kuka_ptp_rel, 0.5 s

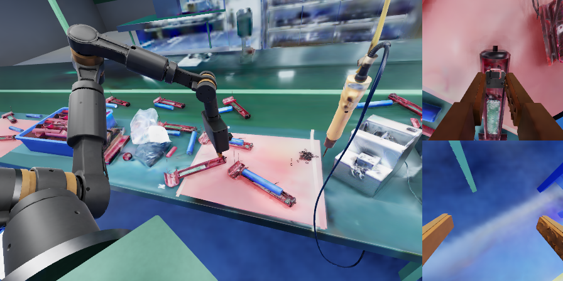R joints 116 -88 74 75 -9 -50 -157, 571 -438 -232, 66 -3 -75, -4 -100 1, 72. L joints -55 43 59 -113 -109 59 -19, 485 463 59, 0 0 -100, -44 -90 0, 15. Base. Head 46 42. Camera 127 39 554, 49 62 -61, 70 -70 -15

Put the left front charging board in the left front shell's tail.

L: PTP_REL {A1 1.64, A2 -0.05, A3 0.67, A4 -0.28, A5 1.64, A6 -1.87, A7 -0.57}
L: GRIP(11.4)
